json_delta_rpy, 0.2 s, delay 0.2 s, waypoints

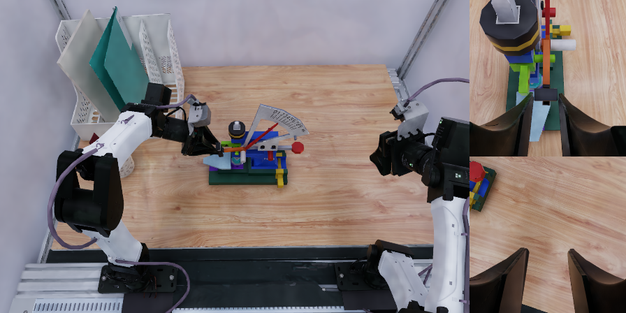R 228 -300 241, 78 26 -57, 34 -94 4, 40. L 306 104 170, -1 -93 -36, -100 2 -2, 22. Camera -200 51 920, 53 0 -85, -1 -100 -1

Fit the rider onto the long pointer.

{"right": {"position": {"x": -0.4, "y": 0.1, "z": -1.0}, "rotation": {"roll": 0.1, "pitch": 0.3, "yaw": 0.6}}, "left": {"position": {"x": 0.0, "y": -0.7, "z": -4.2}, "rotation": {"roll": -2.0, "pitch": 0.9, "yaw": 0.0}, "grip": 0.00}}
